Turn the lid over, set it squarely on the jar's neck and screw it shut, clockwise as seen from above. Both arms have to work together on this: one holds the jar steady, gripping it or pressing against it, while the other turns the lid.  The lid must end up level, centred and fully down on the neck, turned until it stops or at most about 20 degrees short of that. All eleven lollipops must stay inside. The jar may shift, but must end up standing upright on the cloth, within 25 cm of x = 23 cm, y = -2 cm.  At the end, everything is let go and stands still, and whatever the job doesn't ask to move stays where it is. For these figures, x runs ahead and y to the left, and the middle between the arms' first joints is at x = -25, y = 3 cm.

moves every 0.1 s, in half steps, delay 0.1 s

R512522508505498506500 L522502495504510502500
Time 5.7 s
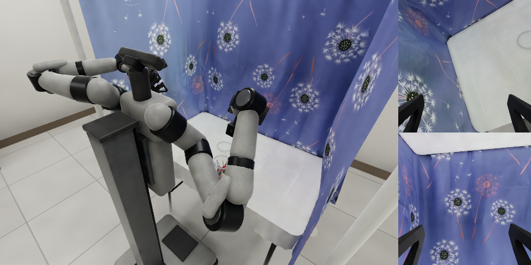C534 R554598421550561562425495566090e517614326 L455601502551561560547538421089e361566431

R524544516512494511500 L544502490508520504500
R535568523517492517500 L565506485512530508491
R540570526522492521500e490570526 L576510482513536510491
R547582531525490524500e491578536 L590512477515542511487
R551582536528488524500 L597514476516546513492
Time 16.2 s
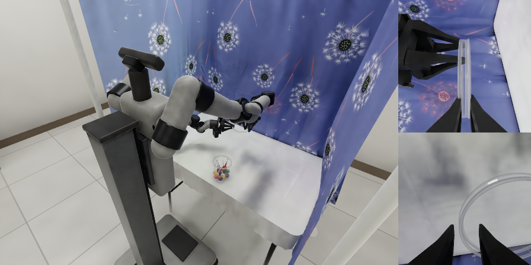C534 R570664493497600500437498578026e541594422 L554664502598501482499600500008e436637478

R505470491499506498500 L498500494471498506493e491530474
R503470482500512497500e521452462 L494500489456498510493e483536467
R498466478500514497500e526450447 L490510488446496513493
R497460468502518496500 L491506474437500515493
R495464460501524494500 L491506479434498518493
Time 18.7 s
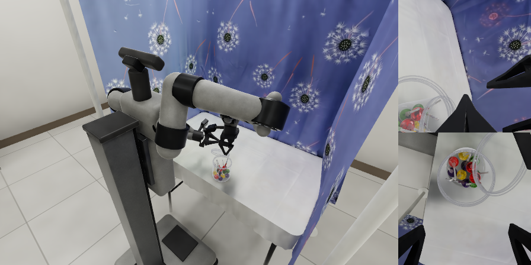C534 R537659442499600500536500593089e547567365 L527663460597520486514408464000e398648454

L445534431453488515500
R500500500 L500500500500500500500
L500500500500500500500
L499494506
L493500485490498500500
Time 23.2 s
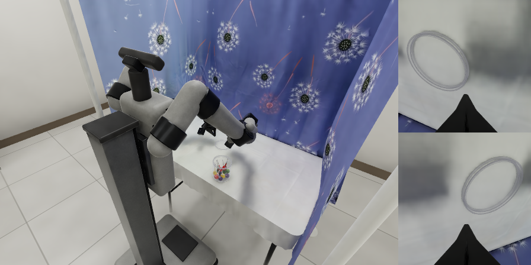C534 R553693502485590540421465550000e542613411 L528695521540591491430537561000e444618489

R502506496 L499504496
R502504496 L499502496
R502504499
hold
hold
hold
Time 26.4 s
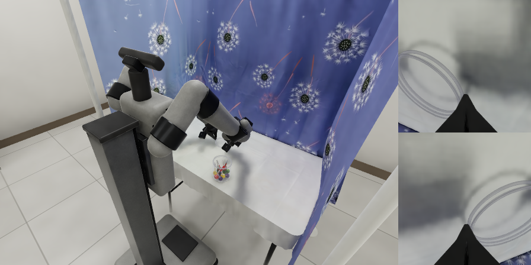C534 R550701503487591538422467553000e538613417 L529700519538592492429535561000e446618488

R491486508 L508490494e501486504
R491492508 L512492498
R489492509 L511490501
R491492508 L511490501
R491494508 L511490501
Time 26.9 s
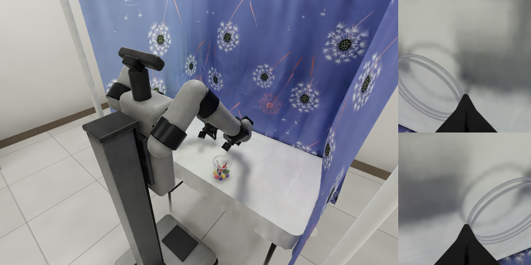C534 R550700503487591538422467552000e539612416 L528700518537592491429534562000e446617489

R491496508 L510492500
R491498505 L507494496
R491498505 L507496496
R491498505 L506496495
R493498504 L506496495
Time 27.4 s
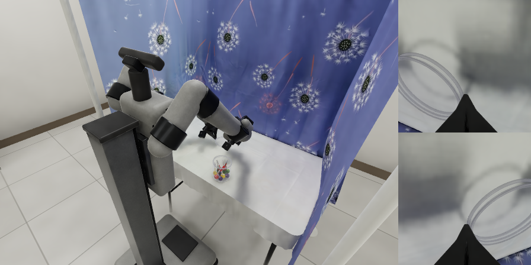C534 R550699503487591538421467552000e539612415 L529699519538592491429535561000e445616489

R494498505 L506496495
R494498505 L506496495
R494498505 L506496495
R494498505 L506498495
R494498505 L506498495
R495498504 L506498495
R495498504 L506498495
R494498505 L506498495
R495498504 L506496495
R497494497 L502494490
R498490491 L500490487
R501476479 L496482477
R503468472 L495478465
R506458466503500500500 L491470455
R506450464 L492462452
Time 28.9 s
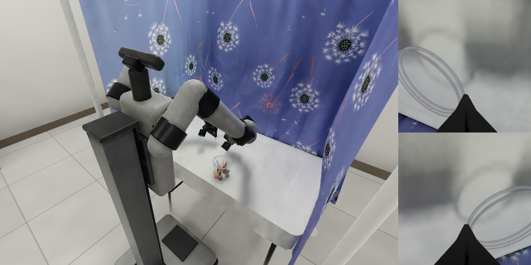C534 R549695498485592537421466551000e543611408 L529693515539592492429536561000e439616491

R506446464502500499500 L490458451500500503500
R506446464 L492458450
R502448462503498500500 L491462448498500501500
R501448460e520476439 L489462446e465472511
R499452454e517478436 L490466441501500502500e466470510
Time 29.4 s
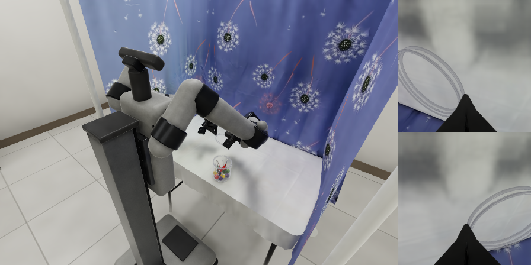C534 R548683488485592537420467549000e550604395 L528682505540592492428536560000e429613493

R496454451 L489466436
R501466442502500499500 L489466439501498502500
R533484421494504492500 L472482463506494508500
R539490416494506492500 L466496471508492509500
R529484422496504493500 L471498456505496509500
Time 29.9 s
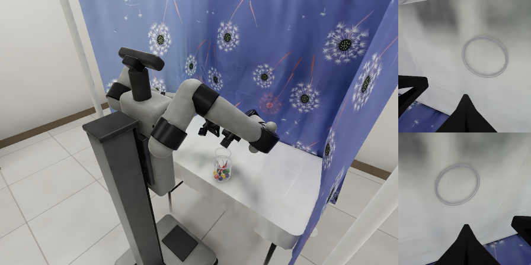C534 R542673477480590539419463545000e553597381 L529671486543590490430540559000e423609494

R523494421498504494500 L473504452504496507500e482488500
R526504419498504494500e497474430 L472514450504494507500e483492498
R526510416498504494500e492478431 L472516453506494508500
R524516413496504495500 L476514455508494506500
R525514414495504494500 L476518452508494506500
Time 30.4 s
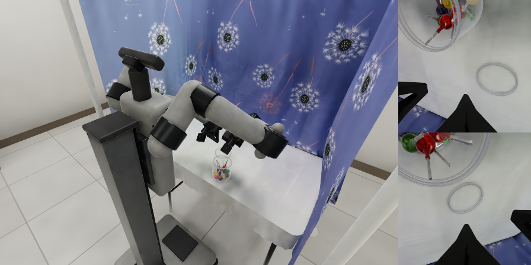C534 R540670461479590539418462543000e553590367 L527669468543590490429540558000e420609494

R522512417496502493500 L474524449505494506500
R519514422498502494500 L480518457505496506500
R521514425496504495500 L481516461505496506500e505504496
R522514435495504494500 L483518470505496506500e506500498
R522514445496504493500 L488514476507498505500
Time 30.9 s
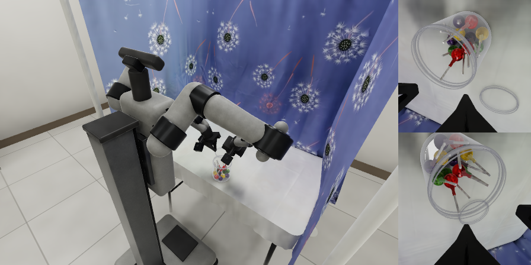C534 R539672446479590538417463542000e550582357 L523672453541591491426539555000e419613492

R521514459498504494500 L495512497508496504500
R522512467498504494500 L492512499505498503500
R522508477498502494500 L488514505507498505500
R523506481498502494500 L490512510507498505500
R524506482498504494500 L492512512507498505500
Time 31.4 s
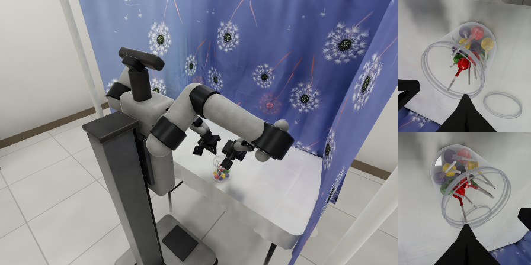C534 R538673441479590539417463542000e548580354 L523672449542591492426539555000e420613491

R523506484496504495500 L492512515504498505500
R521506485496504495500 L492512515505498506500
R524508485498504494500 L492514515505498506500
R521506488498502494500 L493510511
R512504493 L496506508
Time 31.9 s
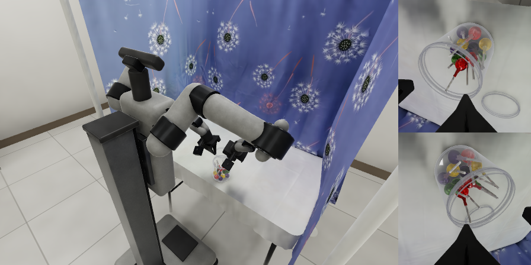C534 R540673439481590538417464542000e548579353 L523673449540591493426537556000e420614491

R506502498 L495504507
R506500498 L498504504
R506500498
R504500499
hold
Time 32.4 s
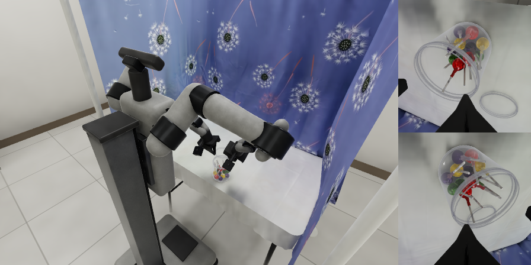C534 R540673439482591538417465543000e548579353 L522673450540592494425536556000e421613491

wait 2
R515496511497512513500 L500492510504514505500
R526492522495524522500 L503484519506528511500
R543484540492538535500 L512470537510540515500
R543478552494544544500 L516460538511550517500
R554478556493548545500 L516458541511556519500
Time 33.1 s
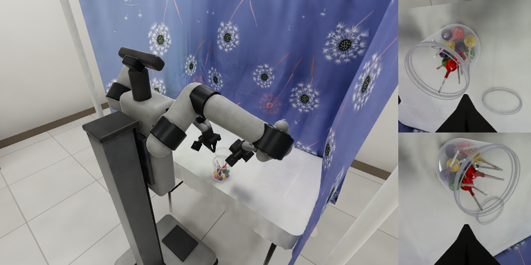C534 R547672442472588538436453561000e550582356 L521672454528595490437526573000e426607493

R549480556491548546500 L516456541512558521500e589424507
R540484555490550547500 L516458538511550522500e588428497
R535486554489550546500e509538529 L518456537509542521500
R524492548483550542500e504532520 L508472532505516522500
R517500546480554542500 L502482534502492522500
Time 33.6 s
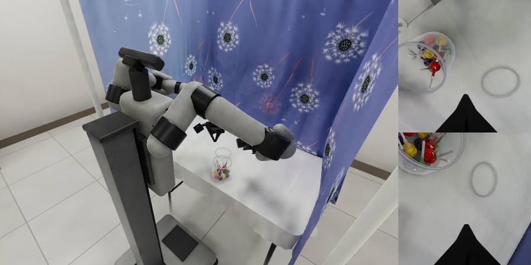C534 R560667455458578547492445583000e552589364 L523664466503600492468509594000e444593494

R509512536476552543500 L492494535502466522500
R507512536476552543500 L487506534501450523500
R509506539478552542500 L484508537499442521500
R510502541478552542500 L483508542501438523500
R509506542476552540500 L479514543501438520500e492468499
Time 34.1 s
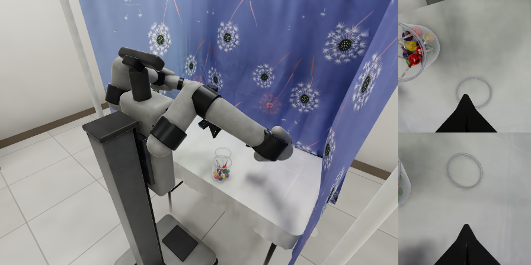C534 R565670464455571554551471581000e553593368 L521664474487599489436500577000e448586493

R502510543475550539500e501520517 L482518541503438519500e493470498
R486526548470548533500e502526527 L498526541503442503500
R472534557465548527500 L506538539504448489500
R450550568458546522500 L509566536507456471500
R442556574456542519500 L510588531511462457500
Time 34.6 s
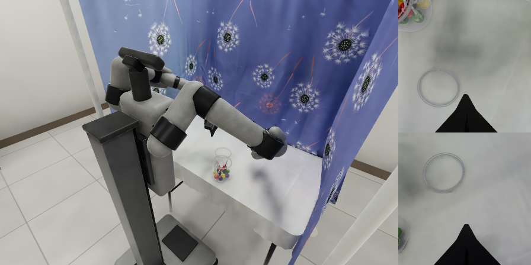C534 R567678473462576552587511548000e553598376 L520671484491599486407497537000e443584494

R447556577456542516500 L513594528513466453500
R448558572455542514500 L516592528513468453500
R451546564463534512500 L515576521511476457500
R455530561473526512500e456536604 L510564512508480465500e489540496
R471512540488512507500e472520560 L505532506503488482500e499518496
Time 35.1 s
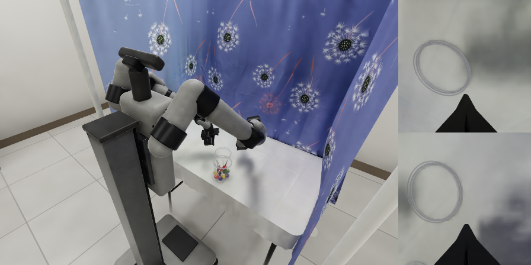C534 R557694486467589531594533506000e547607401 L523693492530595500406530513000e434594495

R483502520 L505508506502496493500
R491502505 L513490503
L513490503
R494500502 L511490501
R496498501 L511490501
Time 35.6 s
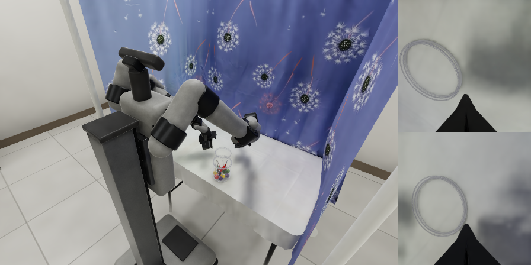C534 R555694490467590530594534501000e544609407 L522697493533594502406533510000e434597494

R494498502 L508492501
R497500503 L504496502
hold
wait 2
R497514500 L502514499
R494530499 L502528499
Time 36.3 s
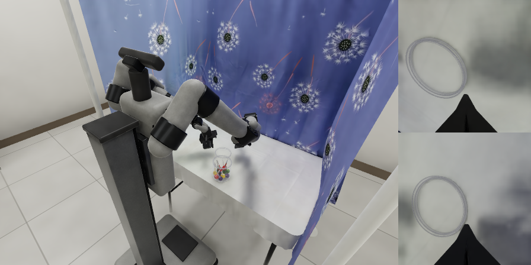C534 R555694490467589530594534501000e544610408 L523696493535594502407535511000e434597494

R493546498 L502540499
R489552496 L498546494
R487538500 L501534494
R490524503 L502524490
R494514505 L505516493
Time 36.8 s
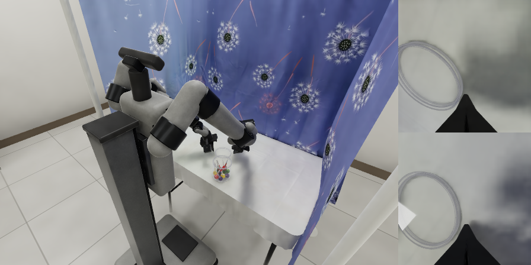C534 R554704489467590529594534501000e542613410 L524703493536593503407535510000e436601493

R494510505 L503514495
R490508503 L505510493
R490504503 L508508494
R490500503 L509506495
R488500502 L506506495
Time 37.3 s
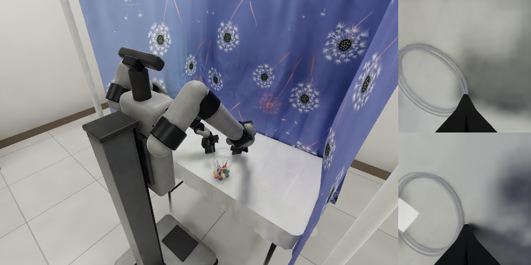C534 R552706490467590529594534502000e541614410 L526704493536593503407536510000e438603492

R485498504 L505506493
R490502500 L505506493
R496504495 L499506496
R498502494 L495506497
R498500494 L492504496
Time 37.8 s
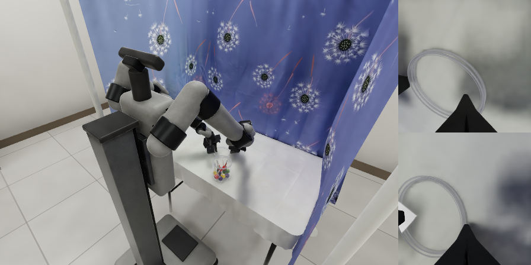C534 R550705491466589531594535502000e541615410 L529704493537593503408537510000e440604492

R502498493 L492502496
R503492495 L492498499
R503486495 L490492498
R505482496 L492486499
R505480496 L490484500
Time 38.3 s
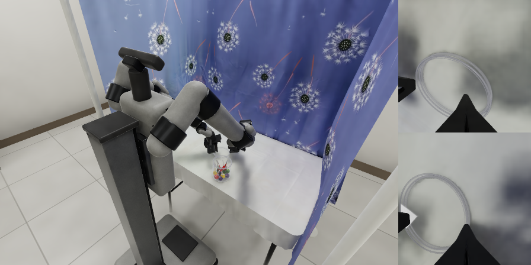C534 R548703491465589530593536502000e541615409 L530702491538593502408537512000e440603492

R506480498 L485488504
R507480499 L487490506
R506488498 L487498506
R507496496 L485504504
R505500496 L487508503
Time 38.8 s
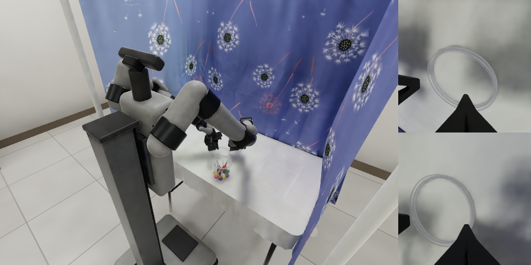C534 R549700491465589530593536502000e543614408 L531698491538592502408538512000e439600493

R505500496 L487508503
R506500498 L487508503
R505500496 L488508502
R506500498 L490506500
R504500499 L493504501
L494504499
